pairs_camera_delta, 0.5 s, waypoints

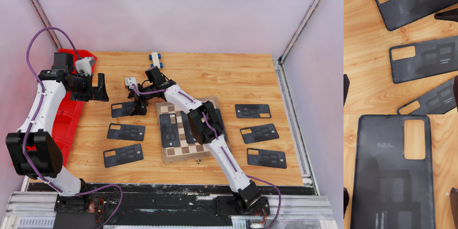R -190 -45 1130, -90 33 28, -17 -87 47, 92. L -298 -66 967, 31 1 95, 95 2 -31, 91. Camera 992, 1 -49 -87

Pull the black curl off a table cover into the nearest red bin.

R: position x=+1 y=+1 z=-1 rotation rx=-0.3 ry=-0.4 rz=-0.1
